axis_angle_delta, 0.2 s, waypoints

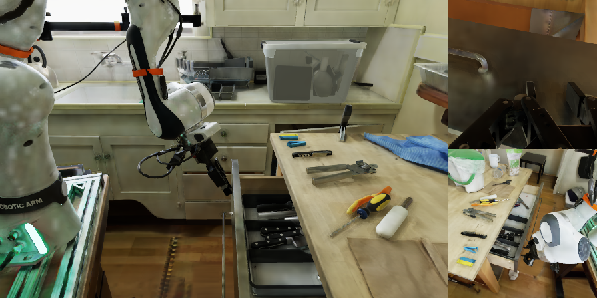R 454 91 -93, 44 -35 -83, 26 93 -26, 40. Camera 266 -548 382, 24 86 -45, 96 -26 1

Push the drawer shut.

position: 6.7 -1.4 -4.8; rotation: -0.40 -0.85 0.34 5.9; gripper: 4.0
